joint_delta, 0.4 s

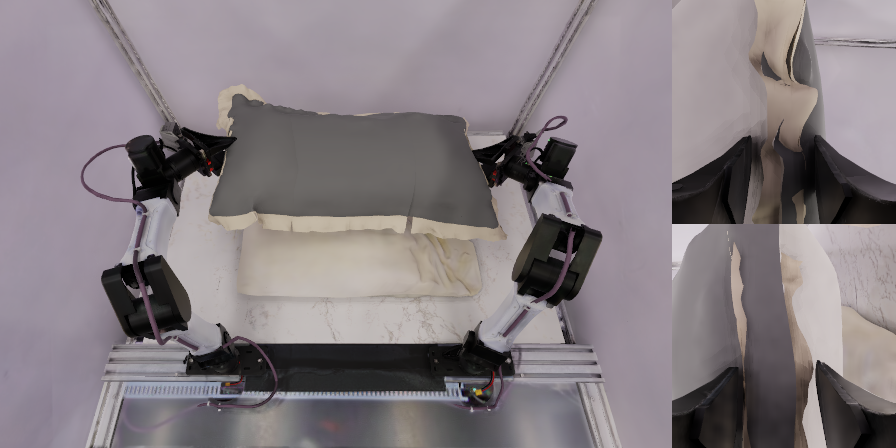R joints -24 108 77 -4 -64 55, 461 -326 224, 69 68 -23, -12 -21 -97, 49. L joints 17 90 71 6 56 -76, 437 270 323, 76 -63 -13, 8 -10 99, 38. Camera -141 -14 977, 49 4 -87, 1 -100 -4

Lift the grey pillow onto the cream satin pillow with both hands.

R468373369436474453461 L558370397420552542462
